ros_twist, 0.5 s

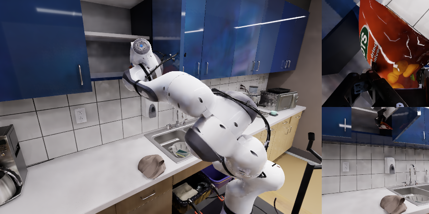R 637 150 692, 88 -36 -32, 5 73 -69, 56. Camera -242 581 758, 79 -54 -30, -57 -82 0

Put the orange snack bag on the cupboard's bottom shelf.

twist: {linear: {x: 0.022, y: -0.002, z: 0.012}, angular: {x: 0.00, y: -0.01, z: 0.02}}
gripper: {position: 0.055}
